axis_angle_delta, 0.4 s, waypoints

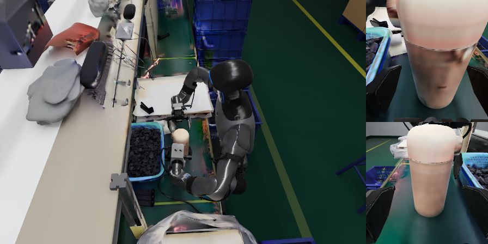R 202 -67 104, -8 99 -11, 100 8 -2, 80. L 210 19 81, -13 -96 -25, -99 13 -2, 81. Camera 227 626 939, -4 -66 -75, -100 6 0

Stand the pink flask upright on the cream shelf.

right position: 0.1 -0.3 0.3; rotation: 0.35 -0.55 -0.76 0.4; gripper: 8.2
left position: -0.4 -0.7 -0.6; rotation: -0.83 0.33 0.45 3.9; gripper: 8.2
